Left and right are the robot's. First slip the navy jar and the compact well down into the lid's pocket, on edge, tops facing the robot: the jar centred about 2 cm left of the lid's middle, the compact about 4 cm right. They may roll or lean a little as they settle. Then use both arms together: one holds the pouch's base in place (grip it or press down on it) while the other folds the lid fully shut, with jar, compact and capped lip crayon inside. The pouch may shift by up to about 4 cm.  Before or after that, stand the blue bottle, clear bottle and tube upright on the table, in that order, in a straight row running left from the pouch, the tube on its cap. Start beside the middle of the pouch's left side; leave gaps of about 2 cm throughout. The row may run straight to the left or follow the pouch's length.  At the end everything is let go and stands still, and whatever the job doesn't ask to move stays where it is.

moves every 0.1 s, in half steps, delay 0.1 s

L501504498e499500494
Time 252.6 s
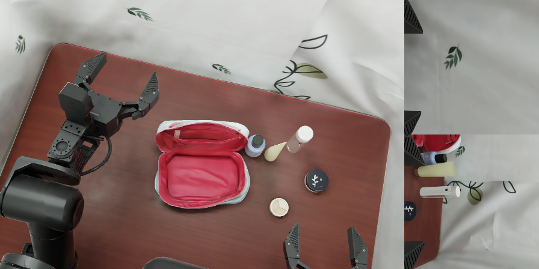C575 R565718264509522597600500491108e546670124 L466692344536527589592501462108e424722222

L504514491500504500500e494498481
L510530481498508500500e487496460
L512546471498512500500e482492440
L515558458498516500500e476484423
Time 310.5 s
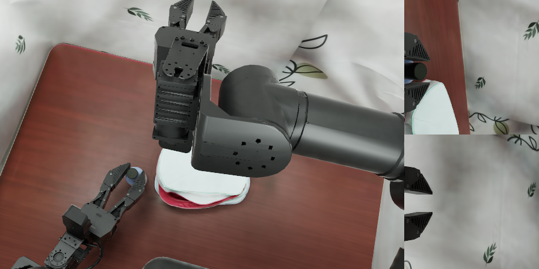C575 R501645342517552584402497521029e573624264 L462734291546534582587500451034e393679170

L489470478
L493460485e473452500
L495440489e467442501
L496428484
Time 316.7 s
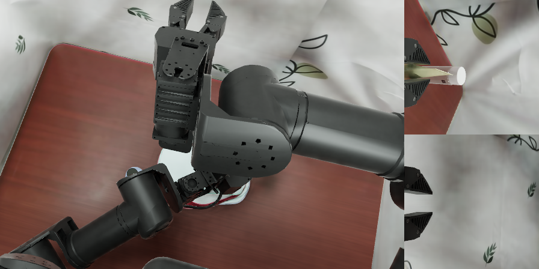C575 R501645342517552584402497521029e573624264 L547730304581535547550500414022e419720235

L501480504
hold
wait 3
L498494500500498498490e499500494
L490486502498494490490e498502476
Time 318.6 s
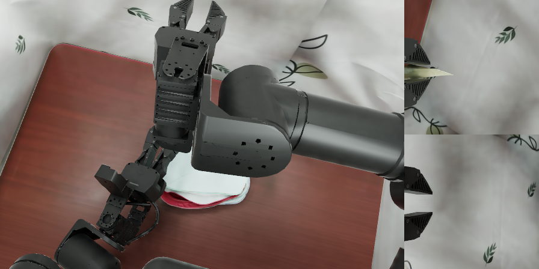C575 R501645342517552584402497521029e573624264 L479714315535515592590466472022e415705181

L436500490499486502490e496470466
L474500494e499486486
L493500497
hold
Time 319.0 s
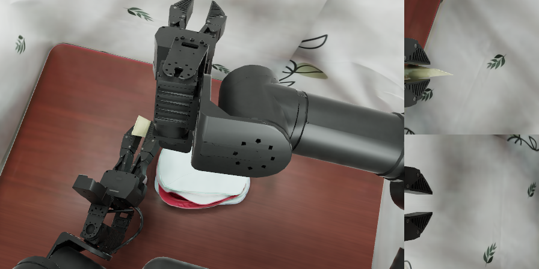C575 R501645342517552584402497521029e573624264 L471714314529516594592467477022e414700175

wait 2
L480512492499496504490e497488488
L432540471495490515490e485456462
L375568441488484527490e475416436
L341578416482482539490e468382425
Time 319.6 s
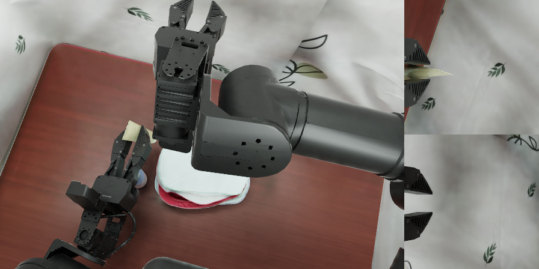C575 R501645342517552584402497521029e573624264 L458720308521521595595475484022e412691169

L338564404483486543490e470368431
L366540410487492540490e476378450
L413524436490496527490e485414471
L463510472494500512490e493460489
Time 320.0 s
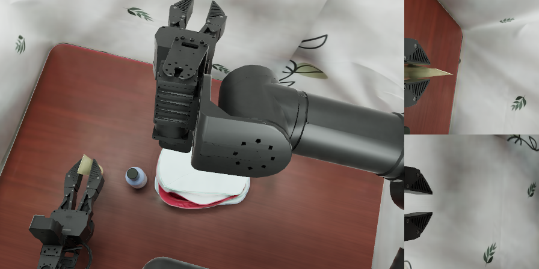C575 R501645342517552584402497521029e573624264 L432729292508533594600499492022e407672159

L490504492
hold
hold
hold
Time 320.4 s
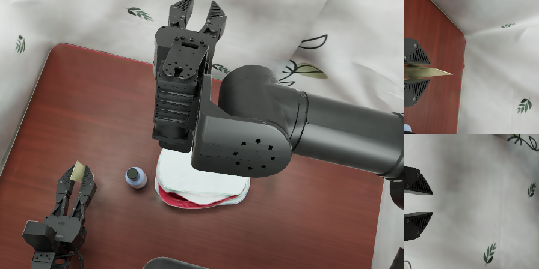C575 R501645342517552584402497521029e573624264 L431729291508534594600500492022e406669158

L500510498
L500518498
L500524500e460508524
L500524502e446508531
L506520501
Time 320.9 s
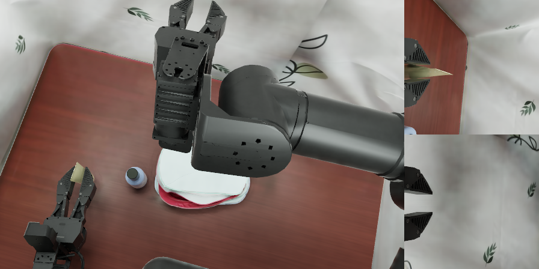C575 R501645342517552584402497521029e573624264 L431733291507534594600500492022e402670160

L504514499
L502506501500500500514e473500516
L502502501500500500510e471498517
L504500499500502500508
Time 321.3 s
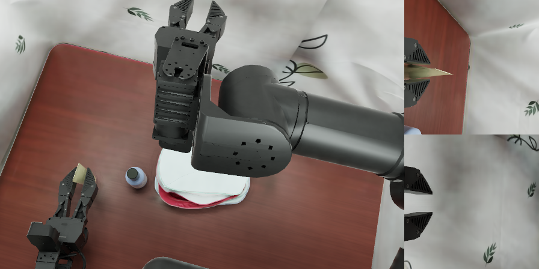C575 R501645342517552584402497521029e573624264 L431735291507534594600500492026e398671163

L500504498
hold
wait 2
L499492486
L498484474
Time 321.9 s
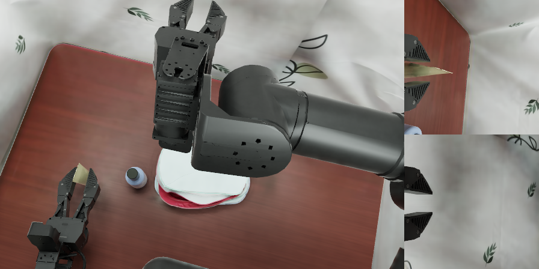C575 R501645342517552584402497521029e573624264 L431735290508534594600500491031e395668164

L497476460500498500520e474446502
L497472453500500500520e466436506
L505486468498502499516
L501498487498500499507
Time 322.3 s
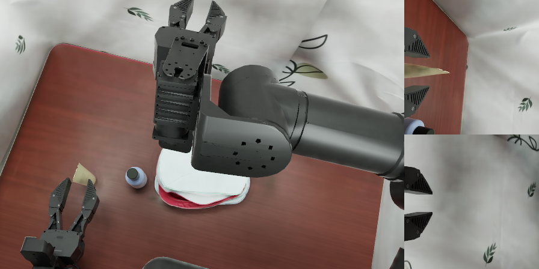C575 R501645342517552584402497521029e573624264 L430730283507534594600500492049e393661164

hold
hold
hold
L498438535519498504500e511514495
L494322590557494507500e534544488
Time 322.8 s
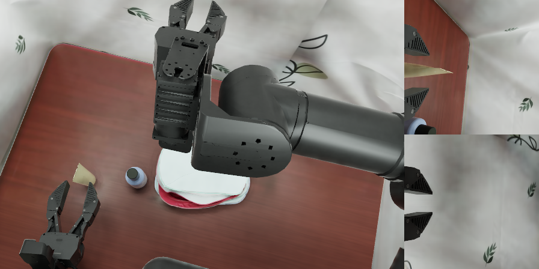C575 R501645342517552584402497521029e573624264 L430727285507531595600501492050e394662163

L491286594567492507500e542556488
L493376549538494504500e523534495
L497466513509498502500
hold
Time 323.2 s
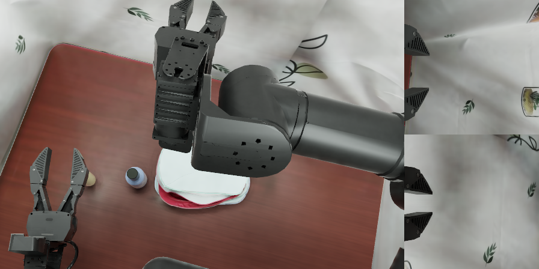C575 R501645342517552584402497521029e573624264 L429700297503503600600506497050e398667162

hold
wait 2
L502504501e500506502
L516514509497502497500e503520505
L536530521494506493500e507542513
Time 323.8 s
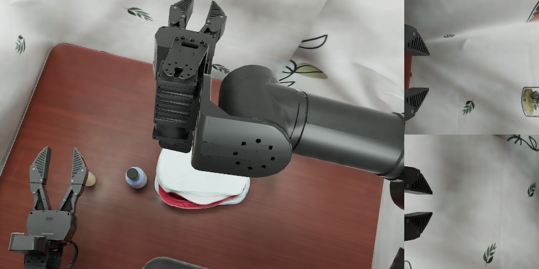C575 R501645342517552584402497521029e573624264 L430701297503504600600506497050e398670163

L559538532493510489500e509562521
L581544541491514488500e511578530
L605546548491518486500e516590542
L629542550488524484500e520598553
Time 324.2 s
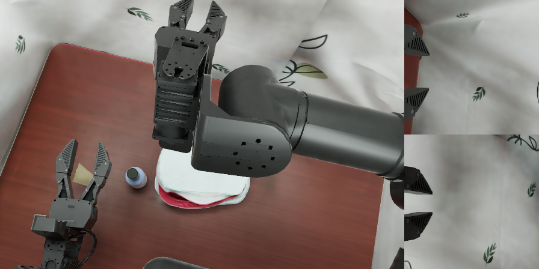C575 R501645342517552584402497521029e573624264 L446711305513510599599498487050e401683168

L653536549488530484500e524602566
L670522543491534488500e526602578
L686514533491540490500e531598591
L694500521492544494500e534590601
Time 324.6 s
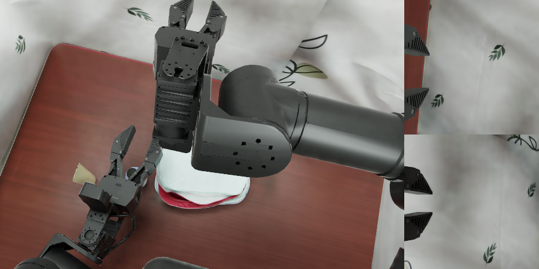C575 R501645342517552584402497521029e573624264 L479719312537518591593488465050e406702183

L694490506493548497500e535580609
L685482492497548503500e536568613
L670482479499548506500e536554613
L652482467502546510500e534542611
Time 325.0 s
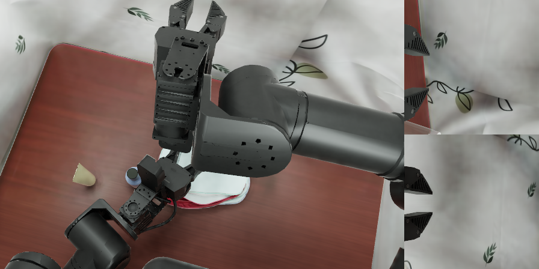C575 R501645342517552584402497521029e573624264 L512718311562523575579487440050e412715201

L629488462503542514500e531530606
L606492461504538516500e529520598
L582496465506532517500e526512586
L561498472506524515500e520506569
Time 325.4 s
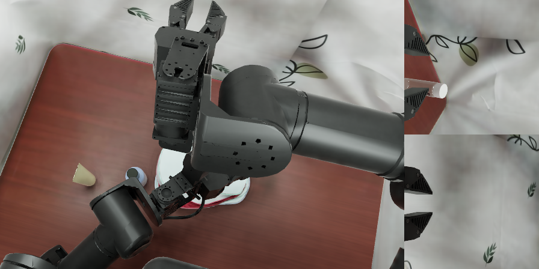C575 R501645342517552584402497521029e573624264 L538718303579531554557496418050e418720221

L542500478505518511500e516502552
L524500486503510505500e509500531
L509500496e503500514
hold
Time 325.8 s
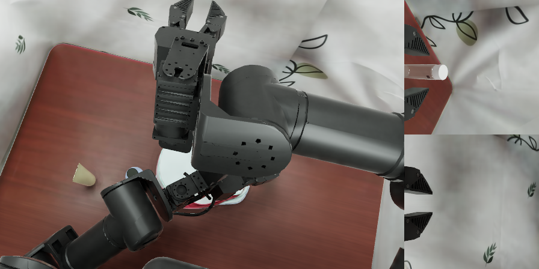C575 R501645342517552584402497521029e573624264 L543718300581534548551500414050e420721229

hold
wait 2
L517512510
L534524521
L545530525
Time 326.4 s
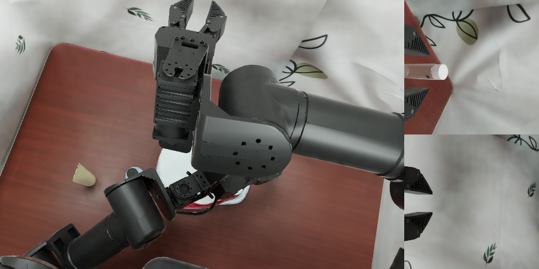C575 R501645342517552584402497521029e573624264 L545720301581534548551500414050e421721231

L545530525
L544532523e524498540
L543532525e522496544
L541532527
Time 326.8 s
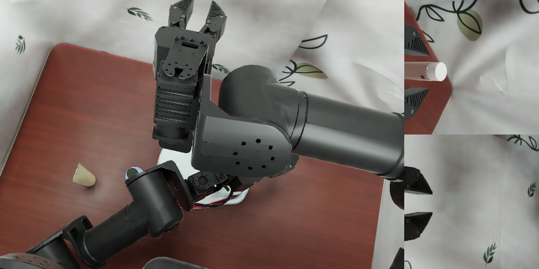C575 R501645342517552584402497521029e573624264 L555727307581534548551500414050e428721236

L545530525
L537524518
L528518514e514492534
L519510510e502492534
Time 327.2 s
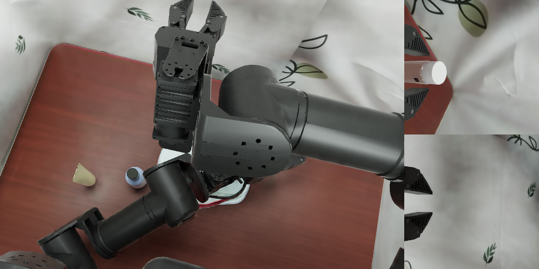C575 R501645342517552584402497521029e573624264 L561731310581534548551500414050e433721241

L510508510
L507504503500502500472
L504500499500502500472
L502496500500500500478
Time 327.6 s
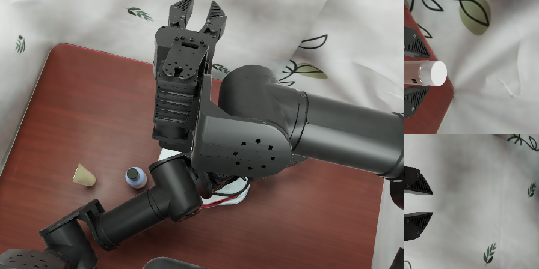C575 R501645342517552584402497521029e573624264 L563733312581534547550500414034e433720245

L502498500500500500490
L502498500500500500490
L502498500500500500490
L502488500
L500480500
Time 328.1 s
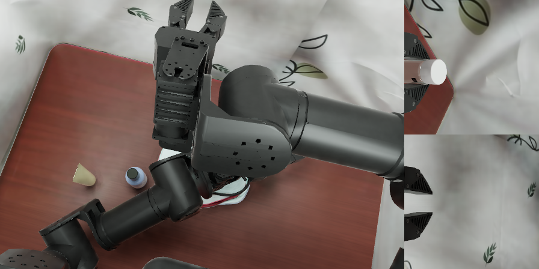C575 R501645342517552584402497521029e573624264 L563733311581535547550500414034e433720246

L500460502e494492526
L500444502e495490532
L501458504
L502480501
